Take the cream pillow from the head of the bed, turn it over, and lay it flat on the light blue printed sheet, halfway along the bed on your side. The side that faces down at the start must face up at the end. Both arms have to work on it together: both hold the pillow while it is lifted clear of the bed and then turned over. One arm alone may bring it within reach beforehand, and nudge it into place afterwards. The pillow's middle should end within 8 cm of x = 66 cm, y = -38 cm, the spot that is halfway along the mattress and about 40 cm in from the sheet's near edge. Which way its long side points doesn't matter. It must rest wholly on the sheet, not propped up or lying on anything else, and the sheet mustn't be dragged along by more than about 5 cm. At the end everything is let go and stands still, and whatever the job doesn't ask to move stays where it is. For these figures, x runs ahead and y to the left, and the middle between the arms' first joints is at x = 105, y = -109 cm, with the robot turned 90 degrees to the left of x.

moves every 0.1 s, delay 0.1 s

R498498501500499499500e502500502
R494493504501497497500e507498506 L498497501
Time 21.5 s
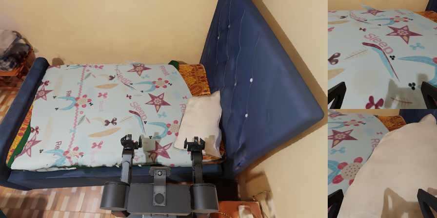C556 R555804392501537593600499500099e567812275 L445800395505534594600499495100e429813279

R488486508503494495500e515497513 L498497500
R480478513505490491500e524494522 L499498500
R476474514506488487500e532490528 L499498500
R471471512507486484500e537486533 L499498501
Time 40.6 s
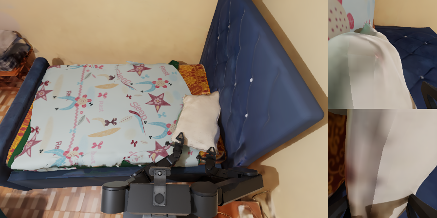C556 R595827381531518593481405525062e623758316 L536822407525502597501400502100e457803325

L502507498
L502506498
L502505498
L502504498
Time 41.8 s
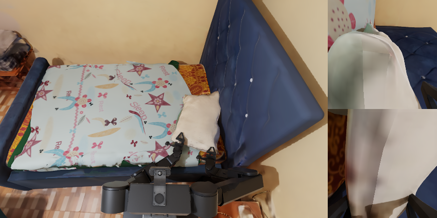C556 R595827381531518593481405525062e623758316 L536823407525503597502400502100e458803325

L499500500500500500460
L501500500500500500460
L500500501500500500460
L500500500500500500460
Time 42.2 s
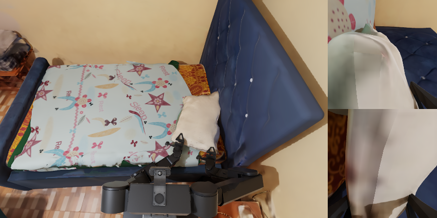C556 R595827381531518593480405525062e623758316 L536823407525503597502400502069e458803325

L500501500500500500460
hold
R501500501500500500540
R501500501500500500540
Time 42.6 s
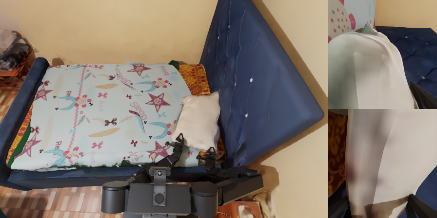C556 R595827381531518593480405525063e623758316 L536823407525502597502400502069e458803325

R501500500500500500534
R501500500500501500514 L500498500
L501497500
L501496500
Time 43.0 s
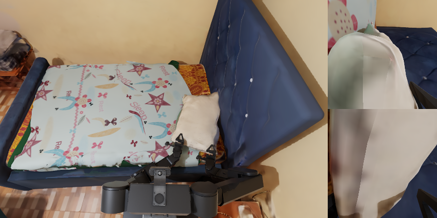C556 R595827381530518593481405525099e623758316 L536824408524503597503400503067e458803325

L500497500
hold
R501501506502498499500
R502501510503497499500
R503502512504497498500
R501500509503498498500 L500498500
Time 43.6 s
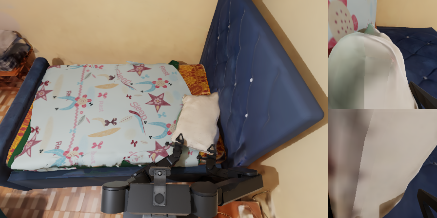C556 R596827382529517594480405523099e622758316 L536824408524503597503400503067e458803325

R500500508503498499500 L500498500e497496508
R500499509503497499500 L500498500e496495510
R500500511504497498500 L502498501
R498498512505497499500 L498498503
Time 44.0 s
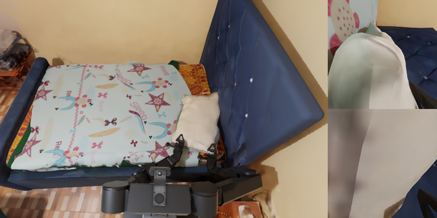C556 R597828384527514595478405521100e622759316 L536825406524504597502400504066e458802326

R499498511504498499500 L498498502
R499498508503499499460 L500498502
R499497506502499499460 L500498501e499496507
R497495505502499500460
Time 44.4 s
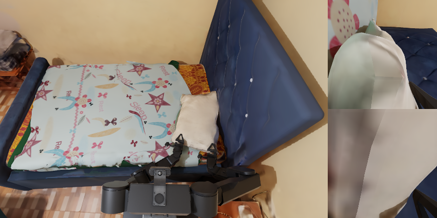C556 R598829386526512596476405518079e621760317 L536825407524504597501400504065e457802327

R496494505502499501460
R496494505502499501460 L500502499
R496494505502499501460 L499502499
R496494505502499501460 L500502499
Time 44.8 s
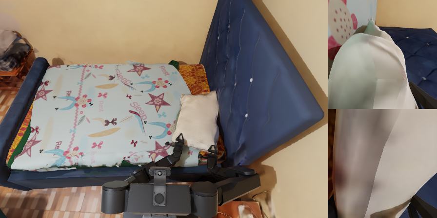C556 R598829386526512596476405518067e620761317 L536824407524503597502400503065e457801328

R496494504 L500502499
R497495504 L500503499
R497496504 L501503499
R497496503 L501503498
R498496503 L501503498
R498497503 L501503498
R498497502 L501504498
R498497502 L501504498
R498497502 L502504497
R498498502 L502504497
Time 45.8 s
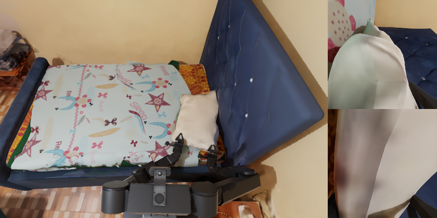C556 R598829387525511596476404517064e620760317 L535823408524502597502400502065e457801328

R498498501 L502505497
R498498501 L502505497
R498499501 L502505496
R498499501 L502505496
R498499501 L502505496
L502505497
L502504497
L502505496
L503505496
R499479500507501499490 L504480497506501500490
R500457499514502498490 L505455497513502499490
R501449502517500502460 L507440495517503500490
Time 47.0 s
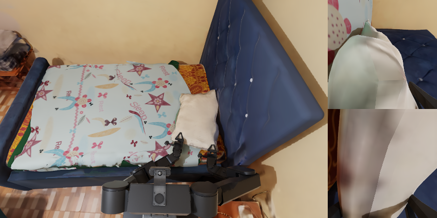C556 R597824387526504596474404511059e621760317 L534818409523497597502400497065e456800330

R501450505517499504460 L508436494517503502490
R498466507512498506460 L505450492512501505490
R494479508509496507460 L502459491509499506490
R493486507507496507490 L502465489508499507490
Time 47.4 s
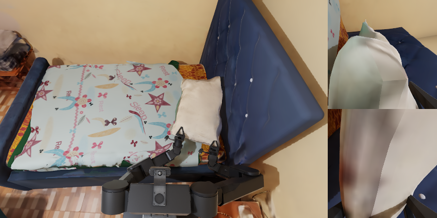C556 R597807389525485596480403490056e623756316 L534794409522477595506403475065e451797335

R495492505505498505490 L504478491505500504490
R489497512504496507490 L501480493503499507490
R486500516503494510490 L499479495502497511490
R483500517503494510460 L498478495503497511490
